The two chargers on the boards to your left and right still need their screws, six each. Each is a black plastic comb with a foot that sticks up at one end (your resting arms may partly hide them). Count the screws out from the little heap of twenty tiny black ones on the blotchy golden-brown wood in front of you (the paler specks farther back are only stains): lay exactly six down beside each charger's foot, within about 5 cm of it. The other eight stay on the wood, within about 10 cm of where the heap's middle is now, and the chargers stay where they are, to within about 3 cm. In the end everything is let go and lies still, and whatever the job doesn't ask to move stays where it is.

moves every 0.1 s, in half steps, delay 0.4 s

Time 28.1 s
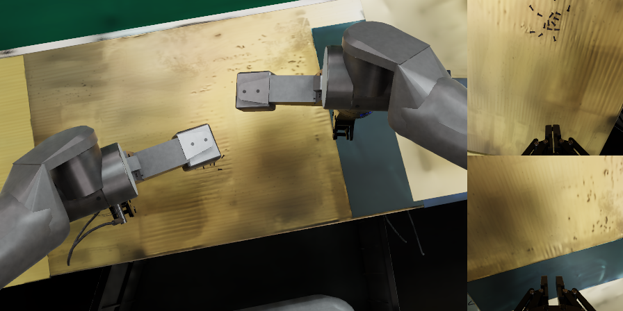C580 R532732307506600507509492599011e583628258 L453734279495600507535508407001e412621226

R394524453493504505500 L430514455501528504500e444508441
R422518466495504503500 L453514462500516502500
R447512476 L470512471500510502500
R475506490 L487504490e485510479
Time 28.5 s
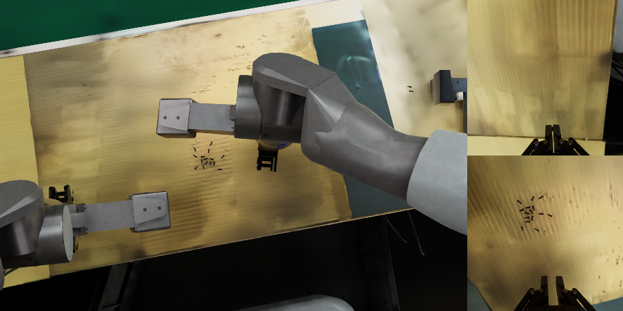C580 R507735296503600502512497599011e568635258 L436735270493599513508514401001e401614218

R489500494 L495500495e488512486
L503502496
hold
hold
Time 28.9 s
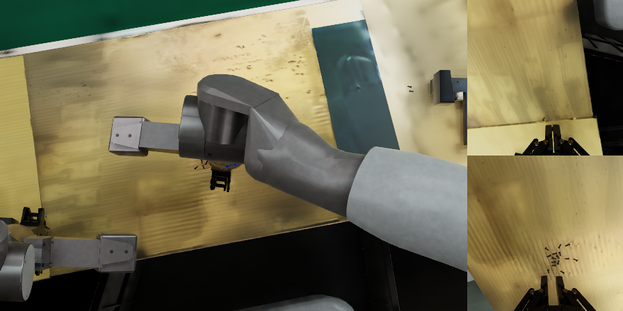C580 R493739290501600500514500599011e558640256 L427737264492599515495515401001e394615211

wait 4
R500510498 L494508499
R501520496 L488514500
R500520498 L490512500
R500516500 L496508499e490524484
R500512500500500500495 L500502500500500500514e487526480
